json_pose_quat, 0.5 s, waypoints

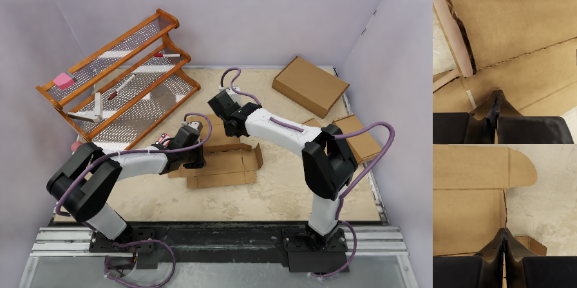R 373 -67 98, 63 -10 -77, 9 -98 20, 1. L 274 56 20, 47 -40 -79, -15 -92 37, 0. Camera -114 13 861, 48 -1 -88, 0 -100 1
{"right": {"position": [0.373, -0.067, 0.098], "rotation": [0.079, 0.938, 0.076, 0.330], "gripper": 0.001}, "left": {"position": [0.274, 0.056, 0.020], "rotation": [0.204, 0.945, -0.025, 0.254], "gripper": 0.000}}

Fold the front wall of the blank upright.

{"right": {"position": [0.373, -0.068, 0.098], "rotation": [0.081, 0.937, 0.083, 0.330], "gripper": 0.028}, "left": {"position": [0.271, 0.059, 0.016], "rotation": [0.195, 0.949, -0.028, 0.245]}}
